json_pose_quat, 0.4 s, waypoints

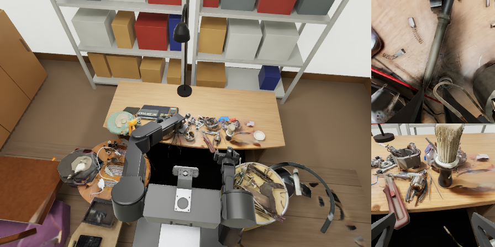R 436 -230 78, 92 0 -39, -1 -100 -3, 99. L 586 75 29, 13 -1 -99, -56 -83 -7, 25. Camera -190 -6 1283, 56 3 -83, 9 -100 2
{"right": {"position": [0.436, -0.230, 0.078], "rotation": [0.009, -0.833, 0.011, -0.553], "gripper": 0.099}, "left": {"position": [0.586, 0.075, 0.029], "rotation": [0.016, -0.954, 0.293, -0.063], "gripper": 0.025}}

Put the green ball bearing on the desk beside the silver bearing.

{"left": {"position": [0.588, 0.078, 0.084], "rotation": [0.030, -0.989, 0.123, -0.081], "gripper": 0.024}}
